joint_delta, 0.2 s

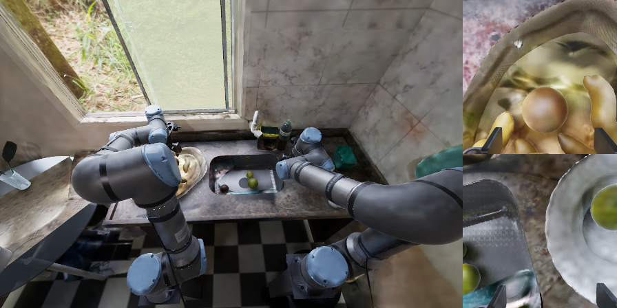R joints -75 -92 -126 -41 87 29, 494 -329 221, 19 0 -98, -25 -97 -5, 88. L joints -73 -109 -99 -62 90 31, 597 350 236, 0 0 -100, -26 -97 0, 88. Camera -100 15 1060, 64 -2 -77, -3 -100 -1

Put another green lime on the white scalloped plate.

R589414496581486588500
